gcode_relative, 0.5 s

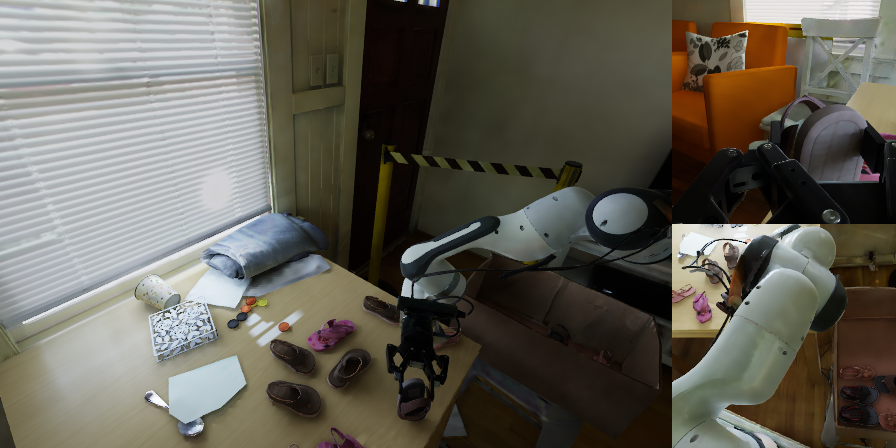R 423 340 112, -73 68 -5, 68 74 1, 59. Camera 176 702 754, 73 -45 -52, -51 -86 3

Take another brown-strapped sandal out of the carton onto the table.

G91 G1 X41.4 Y-36.2 Z-3.7 A-6.2 B-7.2 C0.6 S19.0
